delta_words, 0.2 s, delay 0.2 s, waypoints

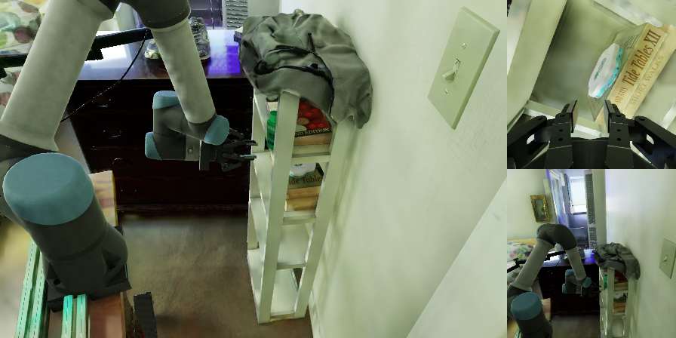R -8 665 852, 97 17 15, -9 90 -43, 32. Camera 600, 0 66 76, 100 0 0

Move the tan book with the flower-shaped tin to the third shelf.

R left 3 down 35 away 27 tipaway 20 ccw 9 tipleft 10
